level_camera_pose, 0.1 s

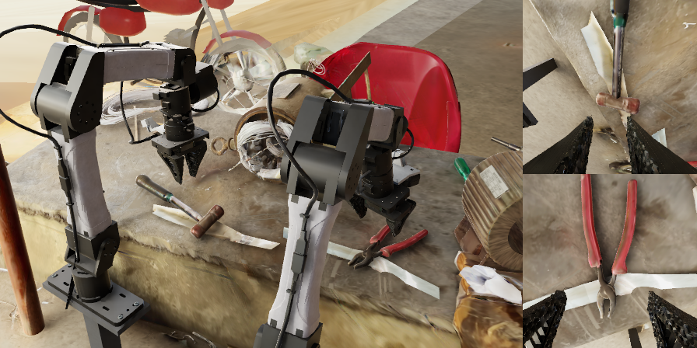R 230 671 899, 17 97 15, 68 0 -73, 81. L -160 627 1003, 4 100 -6, 74 1 68, 35. Camera 757, 0 53 85, 100 0 0
R557668475517597515568500427081 L460657501504600494574501568035

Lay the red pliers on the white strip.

R556663473517598514567499426082 L460657501504600494574501568036
